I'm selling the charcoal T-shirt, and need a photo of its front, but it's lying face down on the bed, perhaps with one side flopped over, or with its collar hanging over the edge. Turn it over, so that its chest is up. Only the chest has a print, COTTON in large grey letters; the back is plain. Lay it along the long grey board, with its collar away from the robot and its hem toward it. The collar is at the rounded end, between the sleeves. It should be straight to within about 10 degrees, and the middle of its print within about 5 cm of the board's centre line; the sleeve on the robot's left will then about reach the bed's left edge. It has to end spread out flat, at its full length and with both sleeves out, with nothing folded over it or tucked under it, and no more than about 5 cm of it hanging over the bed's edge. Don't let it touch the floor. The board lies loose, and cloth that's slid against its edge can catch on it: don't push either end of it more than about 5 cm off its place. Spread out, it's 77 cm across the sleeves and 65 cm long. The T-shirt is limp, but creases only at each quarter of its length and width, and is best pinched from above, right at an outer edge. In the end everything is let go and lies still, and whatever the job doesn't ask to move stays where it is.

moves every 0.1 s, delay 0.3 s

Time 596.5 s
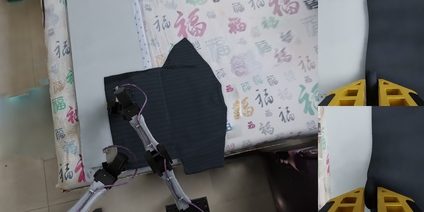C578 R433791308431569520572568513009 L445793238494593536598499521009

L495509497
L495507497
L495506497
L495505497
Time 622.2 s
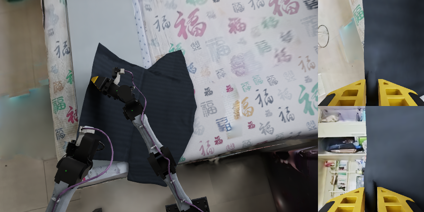C578 R426733325412497547496600500009 L415731256458580543585552487009

R499505500
R499505500
R499505500
R499505500
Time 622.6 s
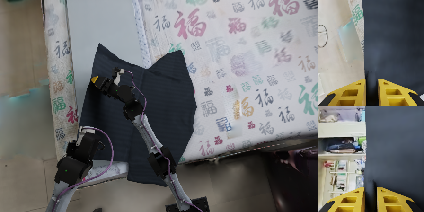C578 R426733325412497547497600500009 L416731256459580543585551487009

R499501500499501501492 L497497501500502501492
R499496501499502503492 L494492502500503502492
R499488502500505505492 L488484505501505503492
R499480503500507506492 L483477507501508504492
R502472504501510508492 L478469509502511506492
R504464504502512509492 L475464510502513507492
R508458504503514509492 L475462511503514508492
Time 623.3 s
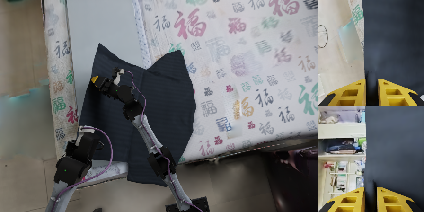C578 R426733326413497549496600499009 L415731257459580543585551486009

R511453503504514509492 L475459513504516508492
R513453501503515507492 L477461514505516508492
R515458501503515506492 L479462515506517508492
R516464500502515504492 L481465516506518508492
